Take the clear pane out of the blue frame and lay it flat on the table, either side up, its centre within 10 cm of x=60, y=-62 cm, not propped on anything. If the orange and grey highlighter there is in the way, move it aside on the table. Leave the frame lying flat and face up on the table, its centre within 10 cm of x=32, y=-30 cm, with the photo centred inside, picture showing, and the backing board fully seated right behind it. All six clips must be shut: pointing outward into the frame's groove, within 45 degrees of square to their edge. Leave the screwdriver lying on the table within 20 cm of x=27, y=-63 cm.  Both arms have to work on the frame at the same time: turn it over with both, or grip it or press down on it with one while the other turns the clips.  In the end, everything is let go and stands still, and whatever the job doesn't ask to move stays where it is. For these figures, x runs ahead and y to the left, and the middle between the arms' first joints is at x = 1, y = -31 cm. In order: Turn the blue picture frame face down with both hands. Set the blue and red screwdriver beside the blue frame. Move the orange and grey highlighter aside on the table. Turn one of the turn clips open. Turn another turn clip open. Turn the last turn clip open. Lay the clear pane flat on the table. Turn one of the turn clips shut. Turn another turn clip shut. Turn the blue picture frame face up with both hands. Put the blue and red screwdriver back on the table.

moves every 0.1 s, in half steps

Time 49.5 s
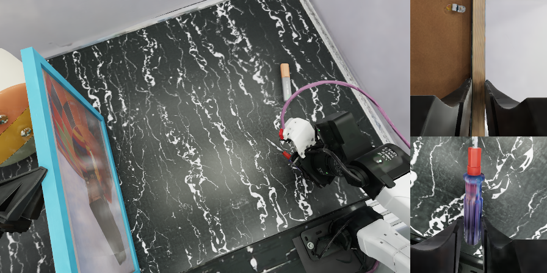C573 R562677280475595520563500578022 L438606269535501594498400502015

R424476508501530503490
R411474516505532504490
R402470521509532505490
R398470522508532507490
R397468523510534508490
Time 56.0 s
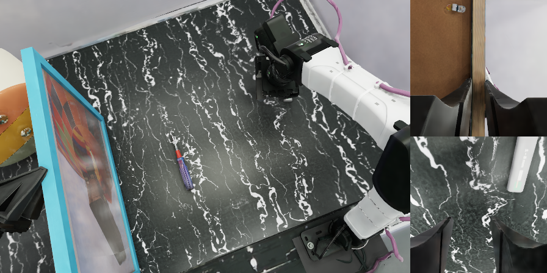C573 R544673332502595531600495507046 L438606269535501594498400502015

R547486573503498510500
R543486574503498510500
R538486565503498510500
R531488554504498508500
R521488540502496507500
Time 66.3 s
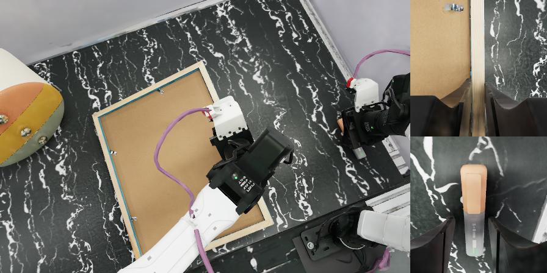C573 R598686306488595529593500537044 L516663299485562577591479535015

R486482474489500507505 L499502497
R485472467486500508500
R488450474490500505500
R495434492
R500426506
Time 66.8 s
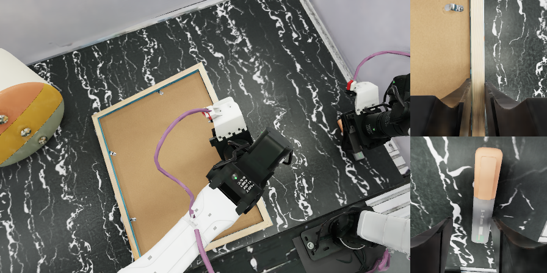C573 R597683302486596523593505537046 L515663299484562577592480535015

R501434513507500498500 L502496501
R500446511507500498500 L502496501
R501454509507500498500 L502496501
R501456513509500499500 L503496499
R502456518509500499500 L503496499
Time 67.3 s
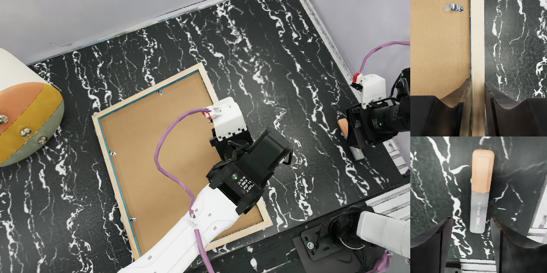C573 R597678303486596525593503537046 L515663299484562577592480535015

R504456518510500497500 L502496501
R504456518510500497500 L502494501
R503458516510500497500 L502494501
R501462513509500499500 L502494501
R500466511507500498500 L502494501
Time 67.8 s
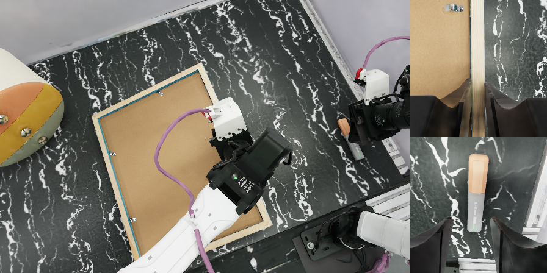C573 R598675305487595528593502537046 L515664299484562577592481535015

R501470509506500500500 L502494501
R501470509 L502494501
R501470509506500500500 L502494501
R501470509507500498500 L502494501
R501474509 L502494501
R499484502 L502496501
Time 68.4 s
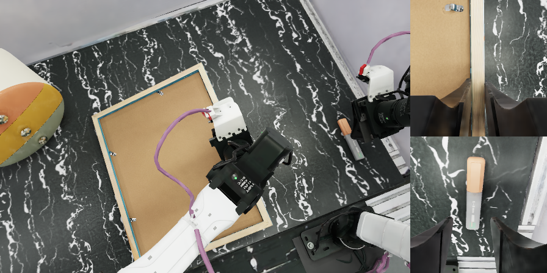C573 R598672307488594531593500537046 L515664299484562577592481535015

R498496499 L502496501
L502496501
L502496501
L502496501
hold
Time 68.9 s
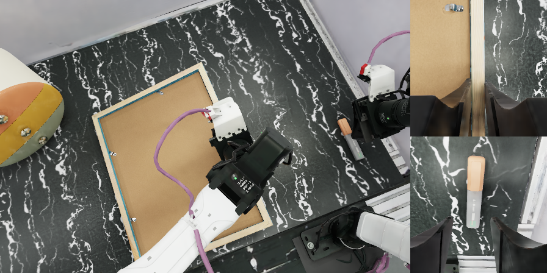C573 R598671306488594531593500537046 L515663299484562577592480535015

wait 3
L501510498498498506490
L502520494496498511490
L508534496494498515490
L513550499493498519490
L513566505491498524490
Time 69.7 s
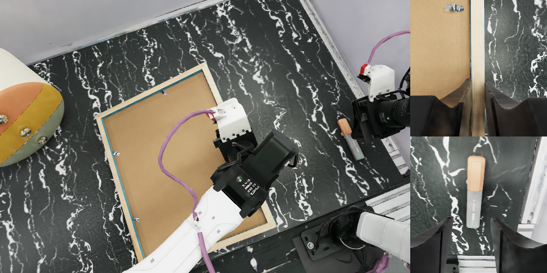C573 R598671306488594531593500537046 L518662298485562577592479534015

L509584505488498527490
L500588504488498527490
L496580505488498526490
R497502490495500502500 L494566504490498522490
R495504479490500503500 L494560504490498520490
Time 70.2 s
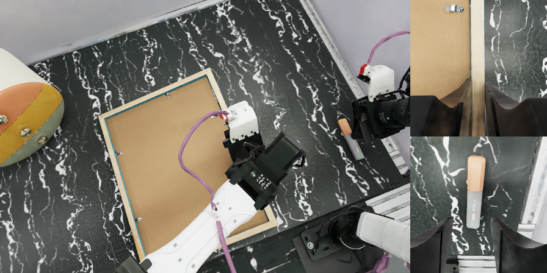C573 R598671306488594530593500537046 L520670299480562576593488535015

R492490476488500504500 L495556502492498516490
R490476471488500504500 L495552502492498516490
R496452488495506502500 L495548502493498514490
R502434505502512501500 L494548500493500514490
R488432521509518499500 L493546497491500512518
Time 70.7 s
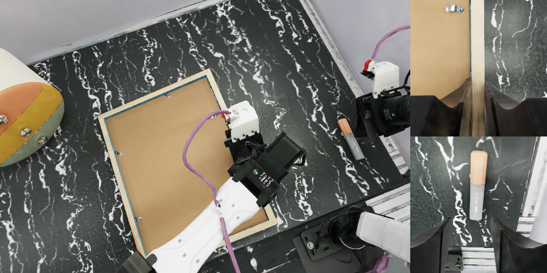C573 R598667305487595528593502536046 L520672300478562575593490535015

R472440528513520499500 L493546497491500514518
R447460523513520499500 L488546493488500515529
R428472522513520499500 L489552485484502515515
R441478521514518497500 L489562479480502514510
R440486523514516497500 L488556474475504514500
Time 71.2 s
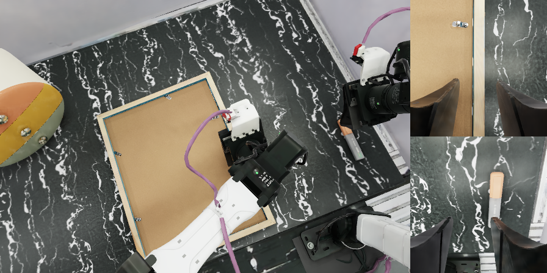C573 R586660311488593536595501530046 L519670301474559577593492537045

R438494522512514496500 L487548472475504514500
R428500522512512496500 L489540472474504514500
R445500516510510497500 L491542473476504512500
R448504515510512497495 L496532475476504508500
R445508516510512497495 L501528475477504504500
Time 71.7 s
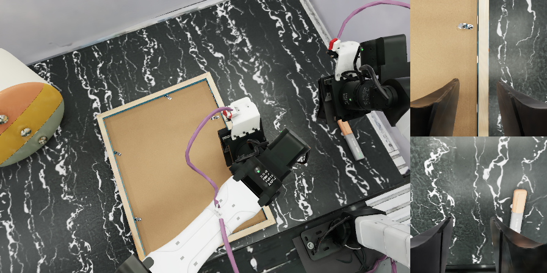C573 R572659314488591541596500529044 L518667300473559576593495537045

R429512518510508497500 L508516478477504500500
R444514513508506496500 L508526478477504498500
R447514516508508496500 L506532466472506494500
R445510520508510496500 L505544453467506492500
R430510523510508495500 L505540442464508489500
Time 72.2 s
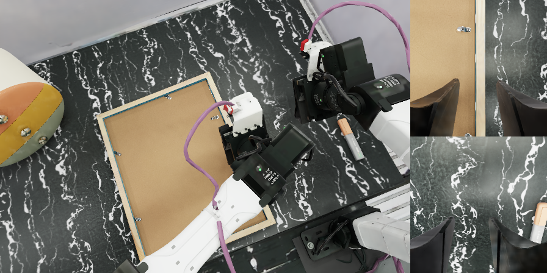C573 R558662315486590541595500532042 L519662300475561575593494536045

R443506521510506497500 L507538447466506487500
R442494530513508499495 L499544435464506487500
R437486536517510500495 L490556424460504487500
R421486539518508498500 L484566411454506487500
R438490530515506499500 L491562426459504489500
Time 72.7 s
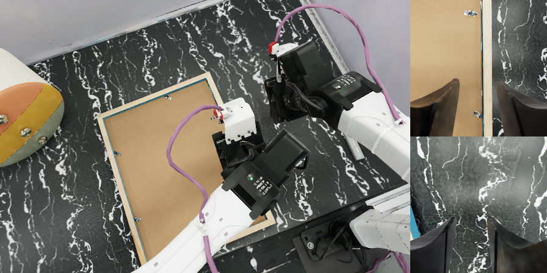C573 R543664317486590542594499534038 L517659292481568571593490535045

R442490530513506499500 L487564416457504488494
R443490532515508499500 L478570404455504490494
R425488536516506497500 L466578385448506489495
R439490526514506497500 L479566407457504490500
R439492526514506497500 L479562407457504490500
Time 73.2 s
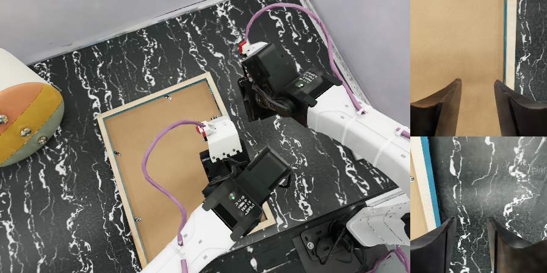C573 R530665318486589544593497536038 L511660281486576563593489534039

R440490529516508497500 L479564402455502490500
R426492532516508497500 L467574383448502489500
R442492525513506499500 L476564404454502491500
R443492526513506499494 L477558402455502490493
R443490528514508497494 L474560398452502491493
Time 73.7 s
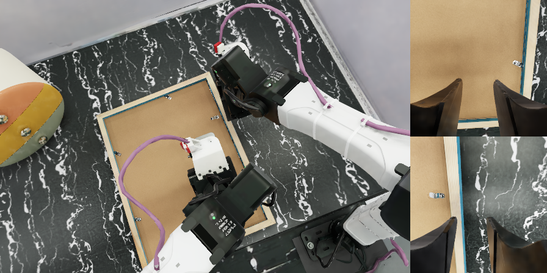C573 R518666321486588546593496536035 L506662269491583555594488533035

R426490532516506497495 L463568382448502491495
R443494521512506496500 L474560403453500493500
R447498516511506493500 L473556400452500491500
R447496521511508493500 L471558395450500492500
R435494525514506492500 L459564380445502492500
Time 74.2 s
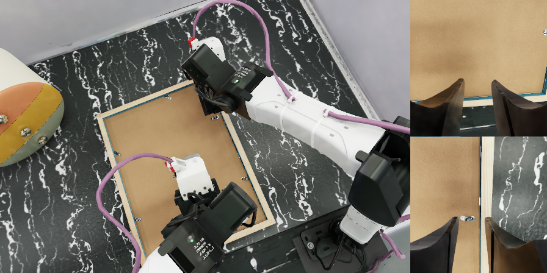C573 R505667324485586549593495537032 L501664257496589546594488532033

R426498521514504492500 L462558383446502490495
R427500519514504492500 L468554392447502489495
R427498524513506494500 L471554395447502489500
R452494520513508494500 L480552411452502493500
R453494523514506497494 L482556423451502494500
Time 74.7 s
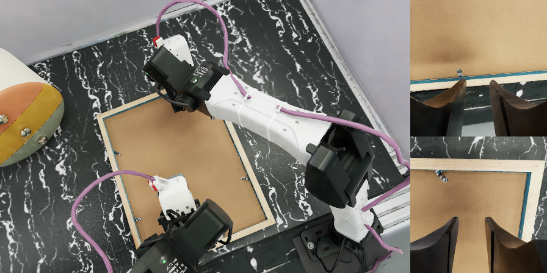C573 R487669328483584552592494539032 L495667245503594535594485532028

R450494524515506499494 L482556434453500495500
R439490531518506503500 L479560437452500497500
R450492524517506500500 L482554440456500497500
R461498518515504499500 L487550448460500498500
R468498516515504501500 L490548453462500499500
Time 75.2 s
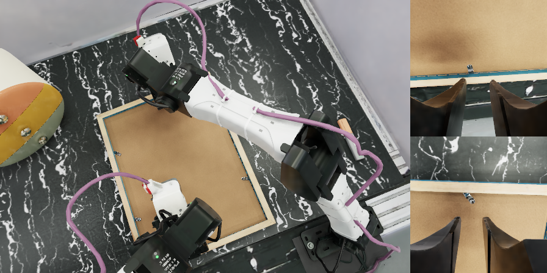C573 R475670330480580556592495540027 L492671241504596526593487534028

R471498519515504501500 L488548457461498501500
R471496521516506504500 L488550457461498501500
R481498516515506501500 L493548457463498501500
R491496512513506500500 L493548455463500501500
R501496509511506498500 L495546456465500502500
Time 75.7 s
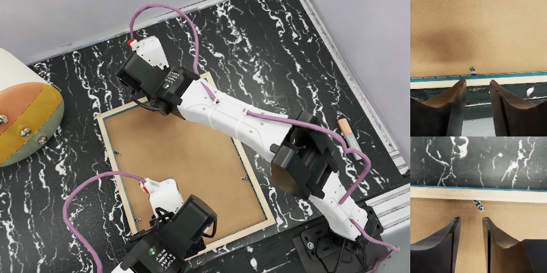C573 R472672331480580557591494540027 L491672242505597525593487535028

R505500508510506497500 L495546456465500502500
R511506506508506495500 L495544456465500502500
R512510502508506495500 L495544456465500502500
R512510502508506495500 L496540458467500503500
R511506504508506495500 L499528463474500501500
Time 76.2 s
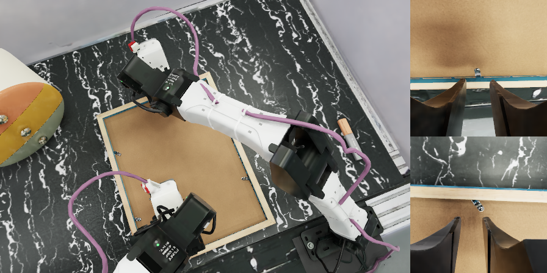C573 R472674330481580557591493540027 L490677239503599517593491537028

R506496507510506497500 L502514473483500500500
R505492508510506497500 L502504484490500498500
R505492508510506497500 L503500493
R505492508510506497500
R504494506509506499500
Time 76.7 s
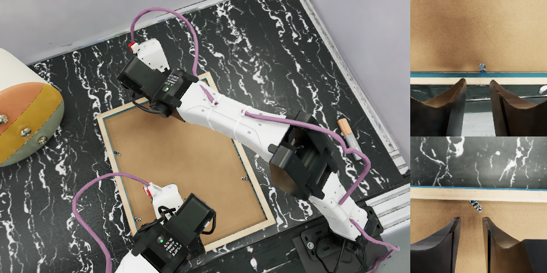C573 R472674331482579558592492540027 L490678236504599510593493537028

R502494505506504500500
R503496503 L500498504
R503492503 L500498504
R502492501 L501498503
R503494499 L501498503
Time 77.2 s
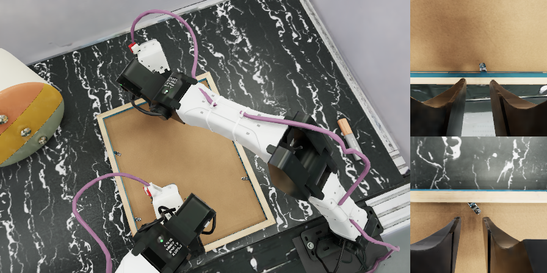C573 R473675331483578561592490538027 L490678236504599510593493537028

R501492498 L501498503
R500488500 L501498503
R497486501 L501498503
R497486501 L501498503
R497488501 L501498503
R497488501 L501498503
R497488501 L501498503
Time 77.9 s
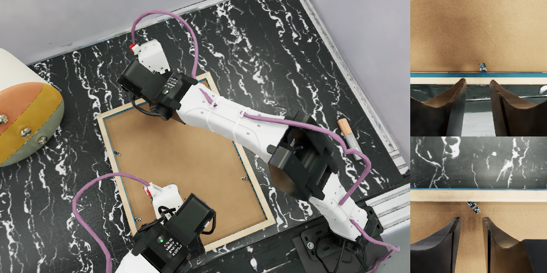C573 R473675331483578561592490538027 L490678236504599510593493537028

R498492499 L501498503
R498496499
L501498503
L501498503
L501498503
hold
R499502502498484499500
R499502502498468499500
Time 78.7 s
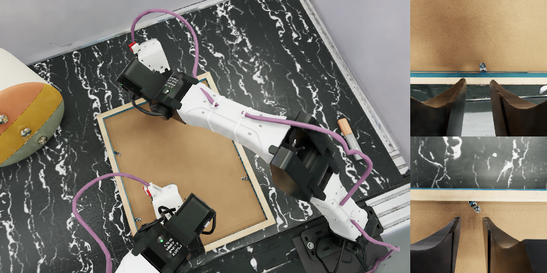C573 R473674331483578561592491538027 L490678236504599510593493537028

R501504503498452499494
R504506506500444500494
R503506514500440500493
R498506516501438503500
R493508512501436503494 L504498506
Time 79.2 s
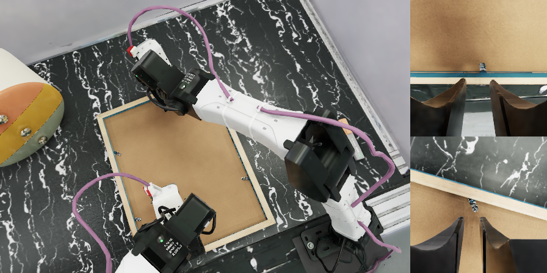C573 R474674331465579551576493564019 L490678236504599510593493537028

R493510508501434503500 L506498507503500497500
R492510505501450503500 L513502511
R489508507503466503500 L516510514503500497500
R490516505503480503500 L515518512
R488524504502486501500 L510528508
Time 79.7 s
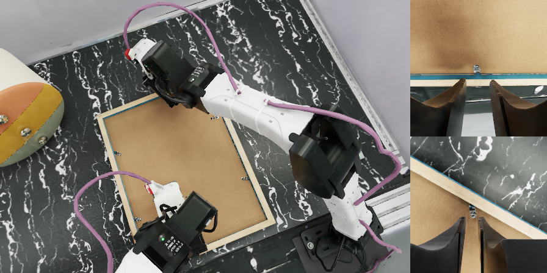C573 R473674333454578543562493579016 L492678238505599511592491537028

R492534505500490500500 L504534500
R493544506499492497500 L496538492497502503500
R496548505497494497500 L491540484494502504500
R497554503498494495500 L490536481493502506500
R499554504496494494500 L491530484493502506500
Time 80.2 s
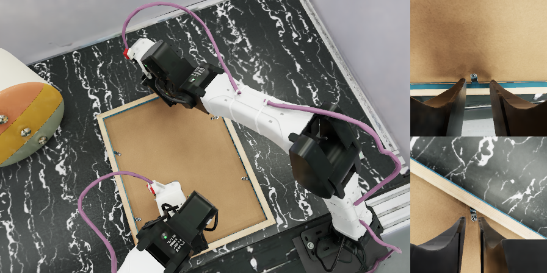C573 R472673333452576543561493579016 L492681238506599512592490537028

R499556502496494494500 L493524485494502504500
R499556502496494494500 L492522486494502504500
R501554503496496494500 L492520486494502504500
R501556503496496494500 L493520485494502504491
R502556501494496493500 L493520485494502504491
